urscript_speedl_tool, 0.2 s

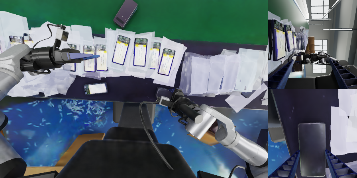R 202 679 -202, -25 97 6, 23 0 97, 63. L -168 500 23, 99 0 11, 0 -100 0, 90. Camera 716, -1 97 -23, 100 1 0

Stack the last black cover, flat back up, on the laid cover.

speedl(in_tool([-0.010, 0.002, 0.002, 0.00, -0.02, -0.01]), a=5) # right
rq_move(128) # right
speedl(in_tool([0.000, 0.000, 0.000, 0.00, 0.00, 0.00]), a=5) # left
rq_move(32) # left
